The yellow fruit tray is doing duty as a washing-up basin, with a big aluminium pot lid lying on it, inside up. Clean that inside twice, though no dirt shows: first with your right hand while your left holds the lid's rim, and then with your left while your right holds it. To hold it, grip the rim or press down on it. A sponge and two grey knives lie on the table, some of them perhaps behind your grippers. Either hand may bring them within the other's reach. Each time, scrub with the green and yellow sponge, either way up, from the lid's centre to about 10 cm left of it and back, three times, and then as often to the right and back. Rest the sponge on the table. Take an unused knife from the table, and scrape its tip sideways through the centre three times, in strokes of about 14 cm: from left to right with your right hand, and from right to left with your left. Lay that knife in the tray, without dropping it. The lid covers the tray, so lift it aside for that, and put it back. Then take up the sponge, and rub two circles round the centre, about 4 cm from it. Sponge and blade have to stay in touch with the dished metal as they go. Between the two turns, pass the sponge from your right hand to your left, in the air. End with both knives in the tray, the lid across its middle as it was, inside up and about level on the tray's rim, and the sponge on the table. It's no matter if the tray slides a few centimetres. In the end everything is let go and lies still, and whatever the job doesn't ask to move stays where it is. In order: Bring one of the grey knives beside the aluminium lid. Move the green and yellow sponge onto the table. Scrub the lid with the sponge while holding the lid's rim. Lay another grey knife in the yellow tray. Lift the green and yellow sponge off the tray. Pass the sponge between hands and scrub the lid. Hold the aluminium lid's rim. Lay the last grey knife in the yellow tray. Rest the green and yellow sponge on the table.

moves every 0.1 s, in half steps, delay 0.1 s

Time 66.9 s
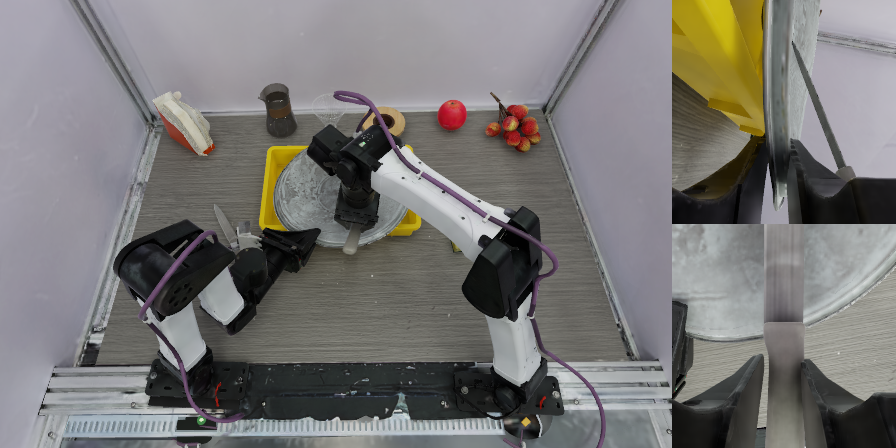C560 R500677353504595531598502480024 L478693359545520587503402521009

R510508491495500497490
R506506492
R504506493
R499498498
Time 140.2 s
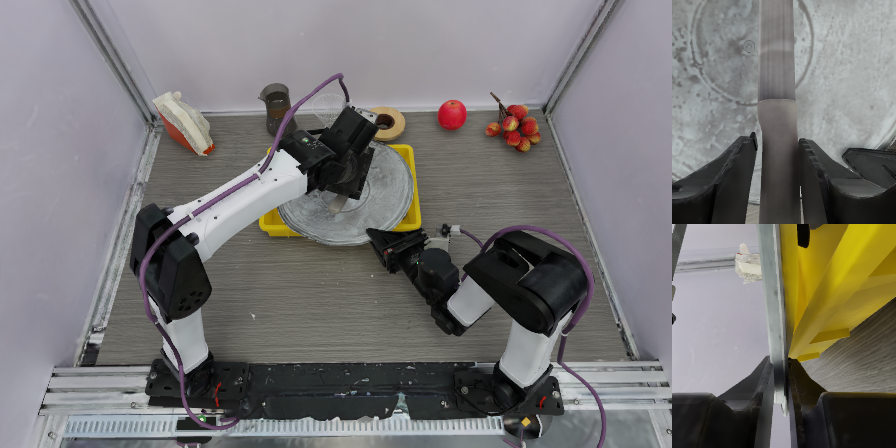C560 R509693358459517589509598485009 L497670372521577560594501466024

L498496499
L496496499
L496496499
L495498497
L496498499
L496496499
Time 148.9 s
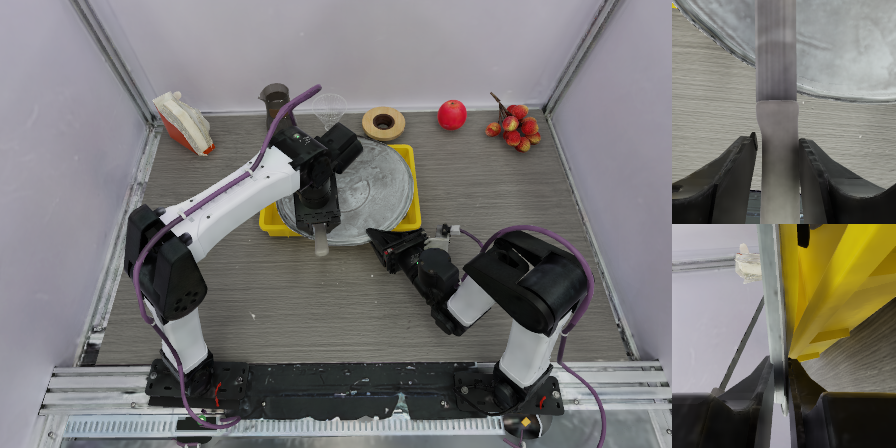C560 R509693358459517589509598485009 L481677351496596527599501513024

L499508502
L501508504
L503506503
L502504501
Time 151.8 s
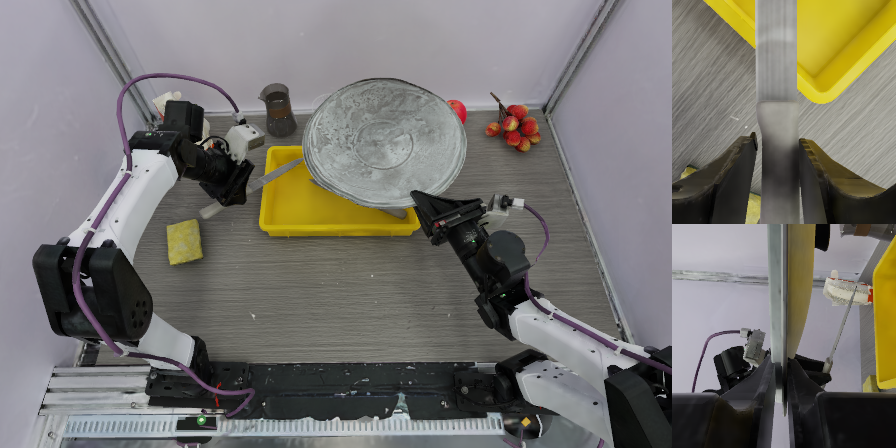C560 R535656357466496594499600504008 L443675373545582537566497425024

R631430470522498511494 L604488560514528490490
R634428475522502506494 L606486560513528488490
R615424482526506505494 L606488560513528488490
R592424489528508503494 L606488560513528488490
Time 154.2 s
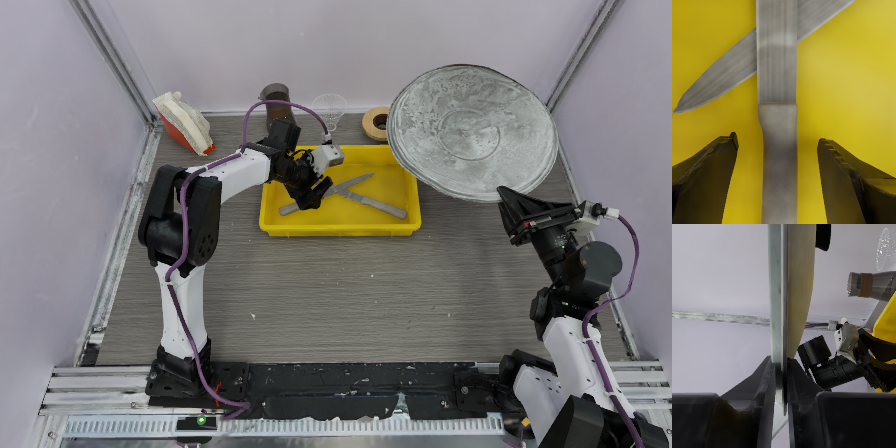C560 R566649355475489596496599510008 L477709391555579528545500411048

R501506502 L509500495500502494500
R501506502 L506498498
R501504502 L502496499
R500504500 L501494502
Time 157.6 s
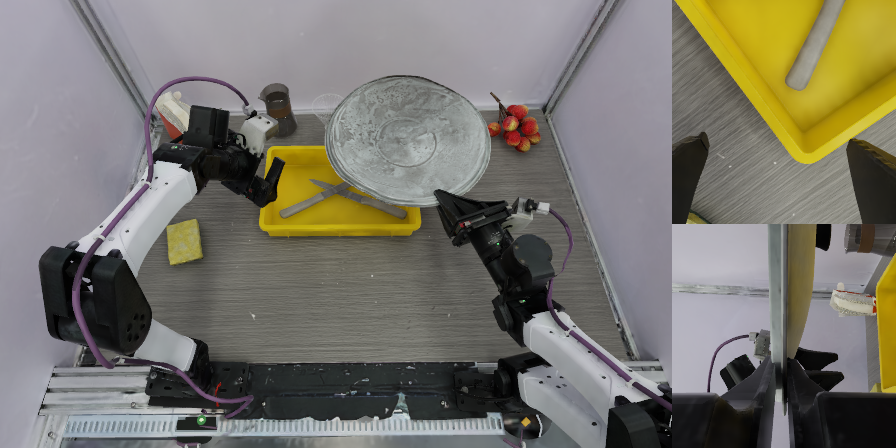C560 R533656356465496594498600503008 L444674375534574558587500450084

R386456515519496509494 L347496464512414499500
R389446512527494515494 L346496462513416501500
R394448509530492519494 L344498461513416501500
R427476506528496517494 L346500460513418501500
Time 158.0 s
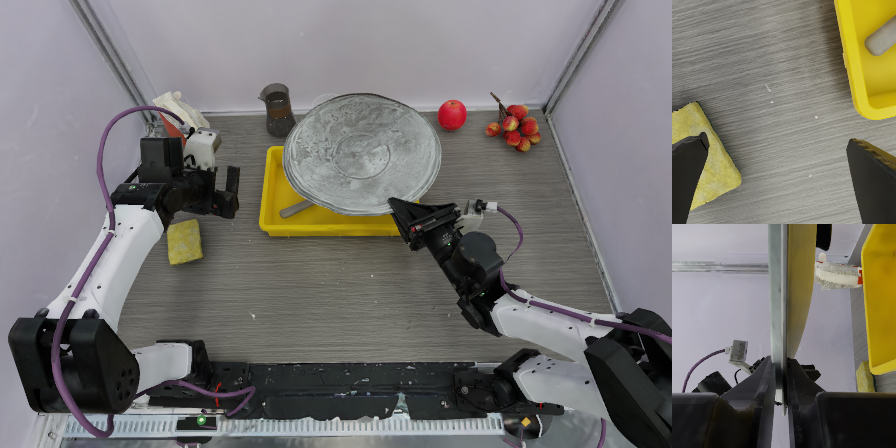C560 R513661357458497591499600502008 L422674366508571570599500488084

R455502504521498515494 L346502460513420501500
R485512504515502510494 L378522478513438503500
R497514503510502507494 L408540497516456504500
R504496499512502507494 L449566510509476504500
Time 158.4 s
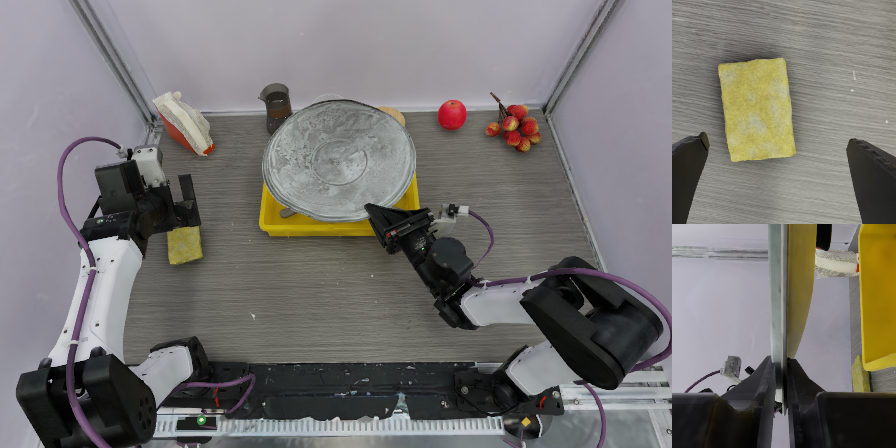C560 R507669359458497591500600503008 L402679359484568572597499523084

R502484493513500509494 L471578514505486505500
R501480489510498507494 L477564515504490505500
R501482489510498507494 L480556510501492504500
R501488489508496506494 L480528512501492504500
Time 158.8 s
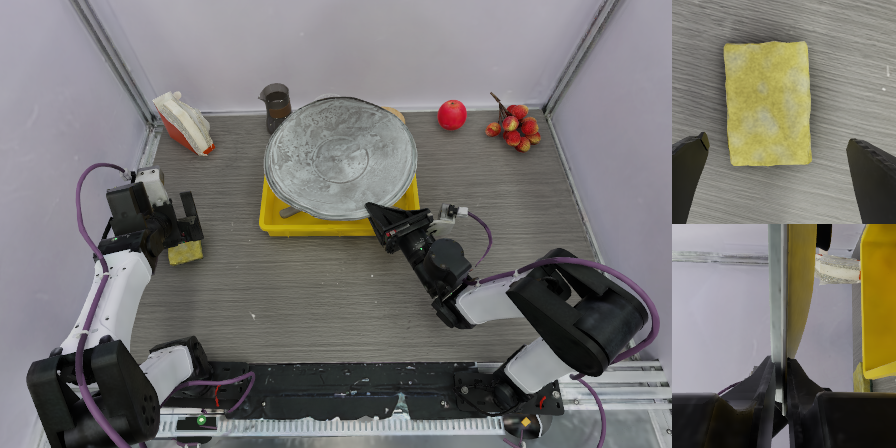C560 R507668359459494591498600505008 L402690357483569570597499525084

R501490489507496504494 L481510514504494505500
R499492490505496503494 L482500516504494505500
R500496492 L483500513504494505500
R498496494 L484504509501494504500
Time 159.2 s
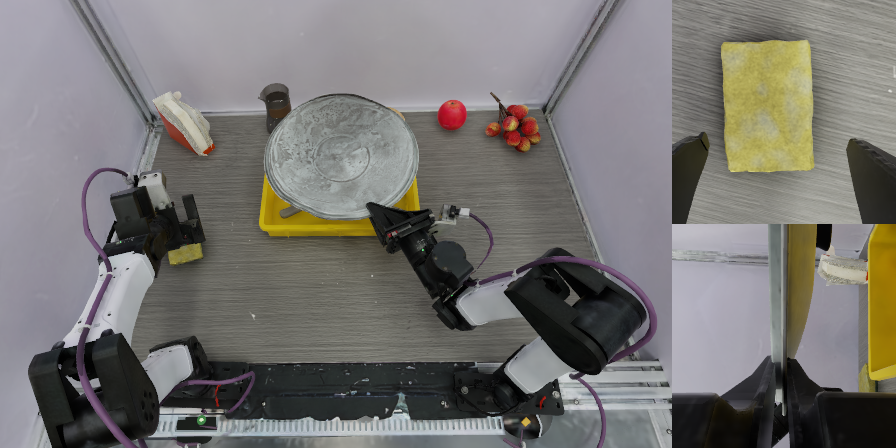C560 R508667359459492591497600508008 L401691358483568571597499525084

R496498495 L484504509501494504500
R497500497 L485506506499494502500
R497502497 L488504503
R497504497 L494500502
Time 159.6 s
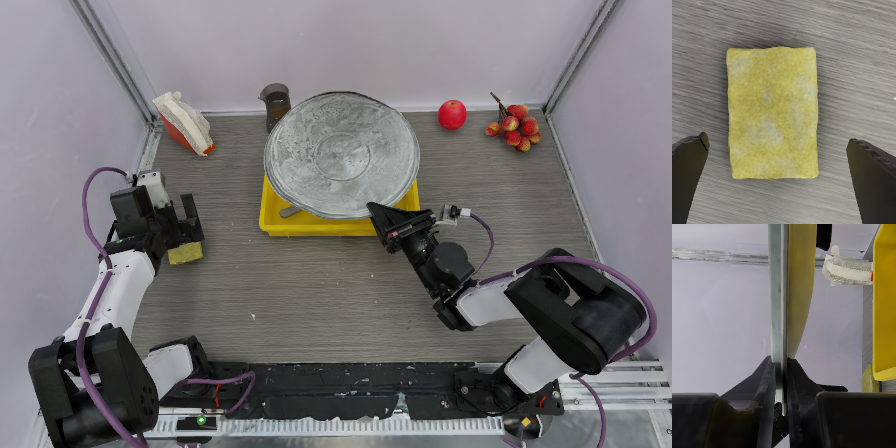C560 R508666358459490591496600509008 L400692359481568570596500527084

R498504499 L497496503
L499496502
L501496502
L501496502
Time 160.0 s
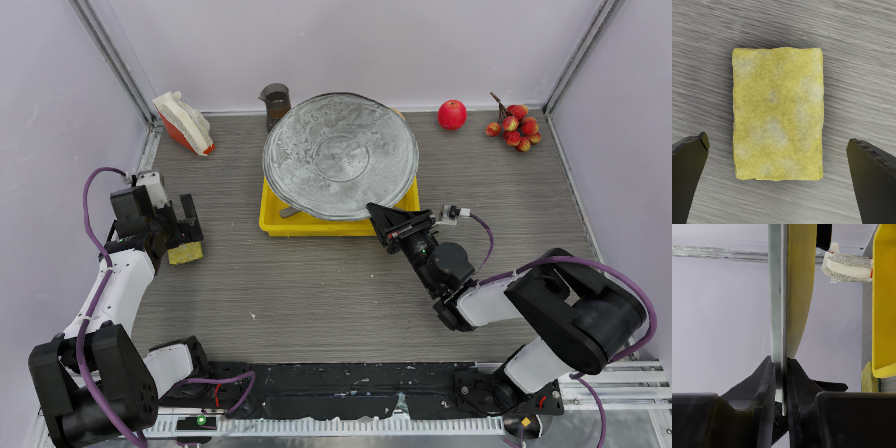C560 R508666358458491590496600509008 L399692359480568570596500528084

hold
hold
hold
hold
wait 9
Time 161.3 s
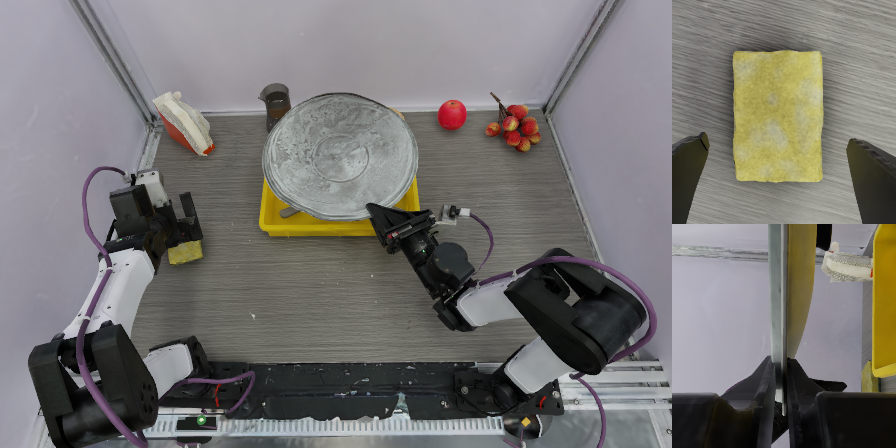C560 R508666358458491590496600508008 L399691359480568571596500528084

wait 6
R500508500 L498510507505500503500
R500518500498500501494 L496520516509502504500
R500538500494500500494 L496542514509502504500
R501548498491500498494 L498568507507502502500
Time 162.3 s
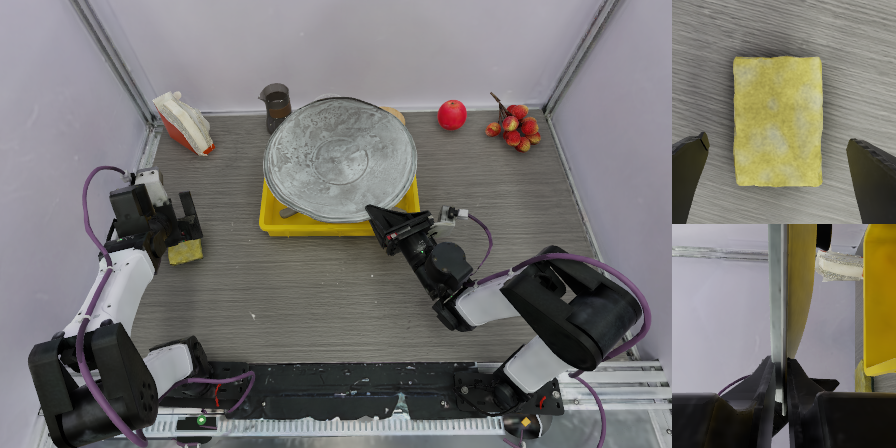C560 R507671358458495590499600505008 L399692361479566572596500528084

R503554497489502499494 L500574500
R505556495489502499494 L500562500504502501500
R505546495490502501494 L502552501504502501500
R505532495493500504494 L504550499502502501500
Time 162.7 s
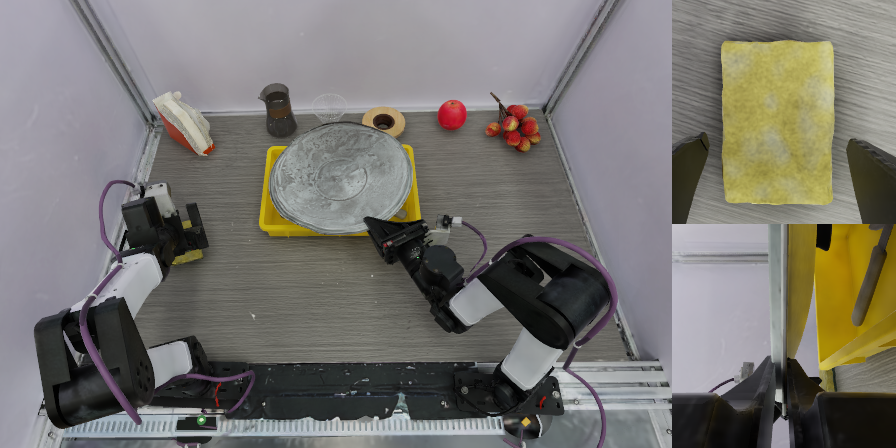C560 R507685358458508590507600494008 L399703360479568571596500528084

R503518495495500505494 L505544495
R501514496495500505494 L506534492
R503528497492502500494 L505518495
R503546497486502494494 L503510497
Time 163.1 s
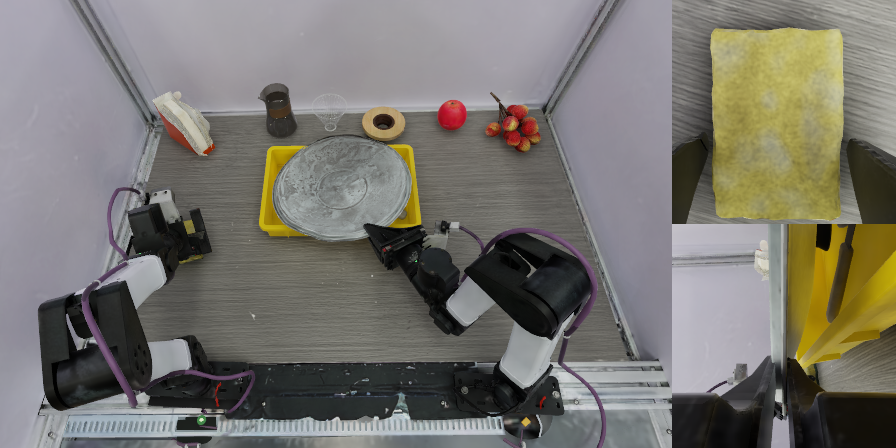C560 R507688358458510590506599492008 L399708360479568570596500528084

R503544497485502492494 L505510495
R503542497485500490494 L504514493
R503540495485500490494 L506514490
R503542495485500490494 L506514490
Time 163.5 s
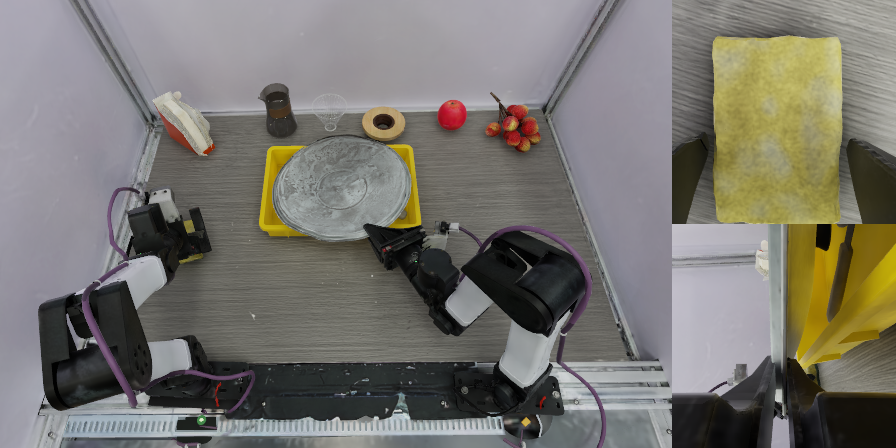C560 R507688358458510590506599492008 L399707360479567571596500528084

R503540497485500490494 L506514492
R503542497485500490494 L503506497
R503540497485500490494
R503540497485500490494
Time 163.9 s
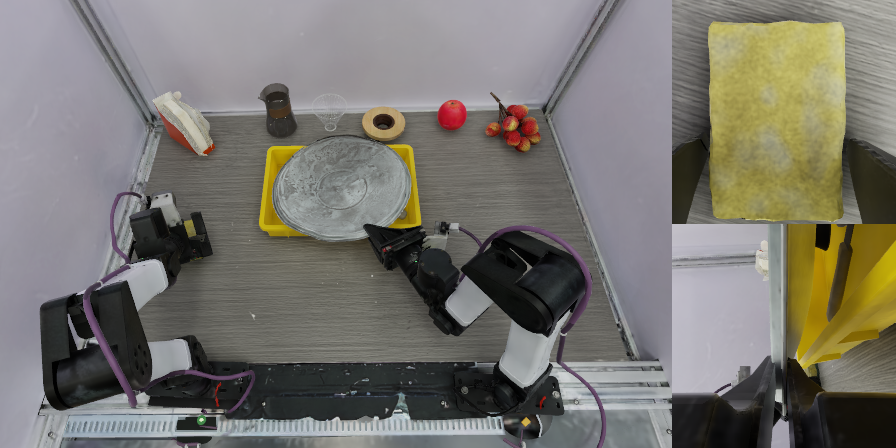C560 R507688358458511590506599491008 L399709359479567571596500528084

R503538497487500489494
R503534497489500489494
R503528497491500490494
R503526495492500492494
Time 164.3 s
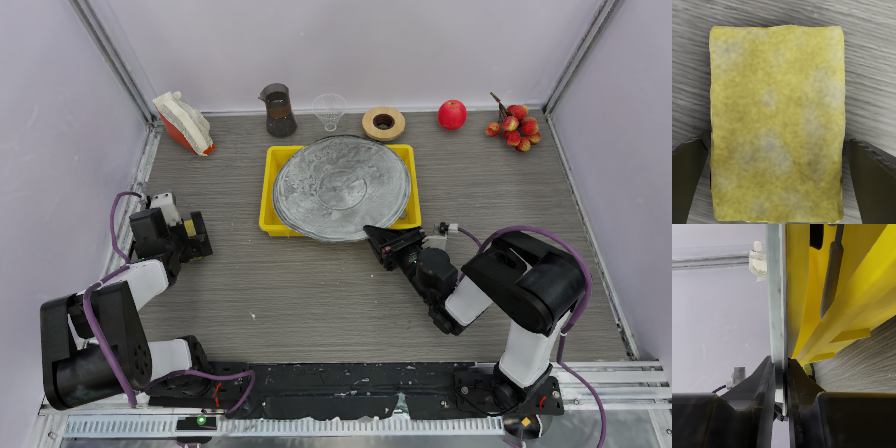C560 R507690358458513590507599489008 L399709359479567571596500528084

R505526495492500492494
R505524495492500494494
R505522496494500493493
R503516495495500495493
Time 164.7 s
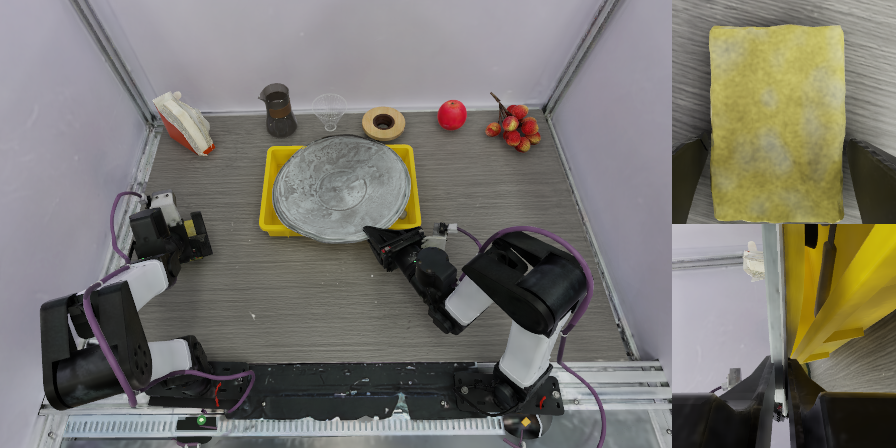C560 R507691358458516589508599487008 L399709359479567571596500528084

R503514495
R503510495
R503506497
R503504497
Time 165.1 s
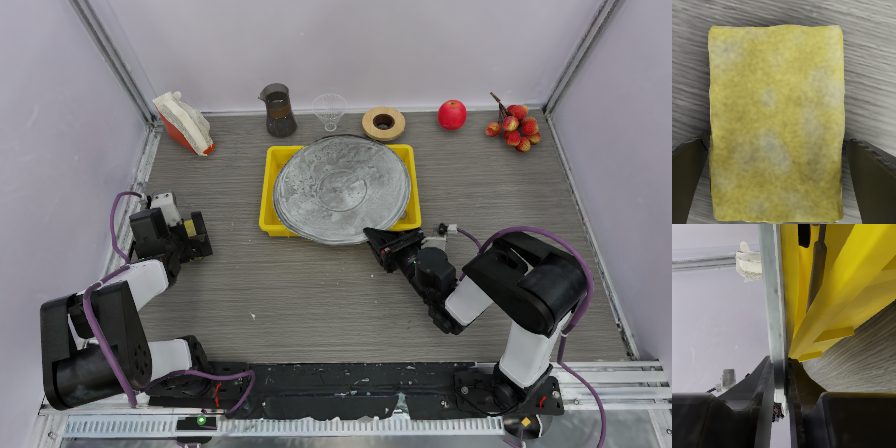C560 R507692358458517589509598485009 L399709359479567571596500527084

R501504498
R503504497
R501502498
R504502499
R501502498
R501502498
R501502498
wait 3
L500502500498500499460
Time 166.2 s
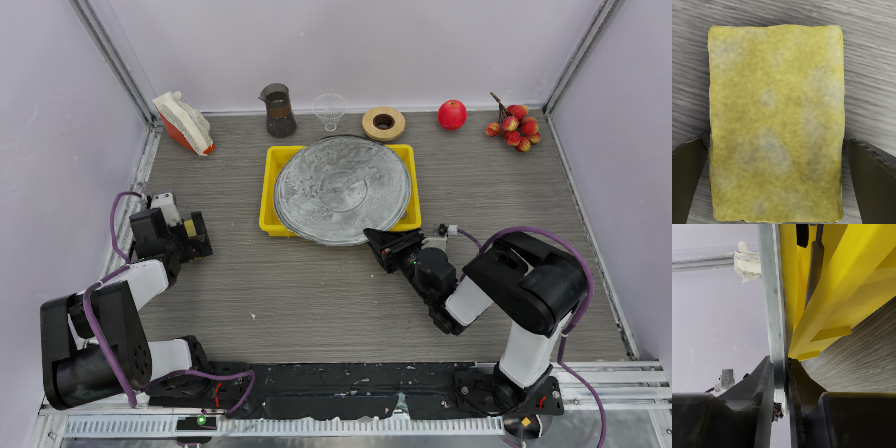C560 R507693358458518589510598485009 L399709359479567571596500527084

L500502500498500499460
L500500500498500499460
L502500499498500499460
L502498499498500499460
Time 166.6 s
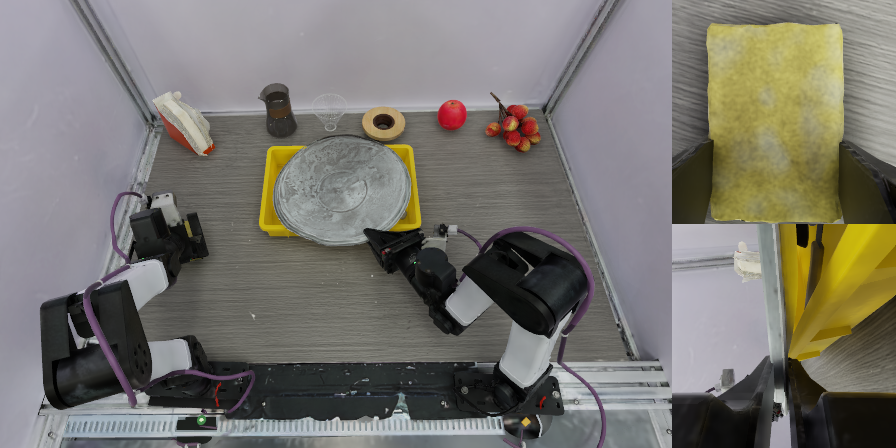C560 R508693358458518589510598485009 L399709359480567571596500527066

L500498500498500499460
L504478486491496498490
L511458474483492499490
L520410474483492499490
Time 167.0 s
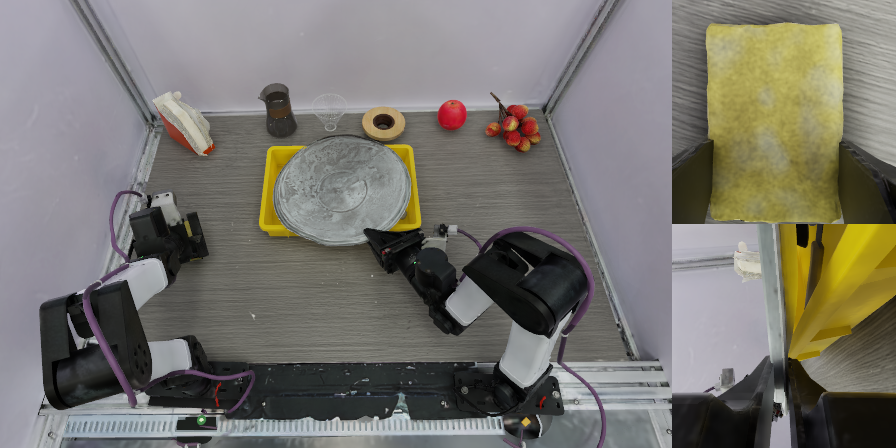C560 R508693358458518589510598485009 L400708358480571568596500527065

L523366485490492501490
L526330511505494503490
L531322522512496505490
L569372533507512504490
